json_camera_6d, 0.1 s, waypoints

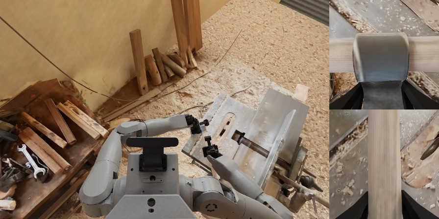R 317 281 1403, 8 -1 100, 97 -21 -8, 39. L 254 157 1483, 43 40 81, 13 86 -49, 46. Camera 1397, 3 -50 -86
{"right": {"position": [0.317, 0.281, 1.403], "rotation": [-0.208, -0.978, 0.007, 0.975, -0.208, -0.081], "gripper": 0.039}, "left": {"position": [0.254, 0.157, 1.483], "rotation": [0.893, -0.321, -0.315, 0.134, 0.859, -0.493], "gripper": 0.046}}

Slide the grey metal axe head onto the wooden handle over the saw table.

{"right": {"position": [0.317, 0.265, 1.409], "rotation": [-0.198, -0.980, 0.001, 0.976, -0.198, -0.086], "gripper": 0.000}, "left": {"position": [0.256, 0.156, 1.483], "rotation": [0.894, -0.321, -0.311, 0.139, 0.861, -0.489], "gripper": 0.000}}
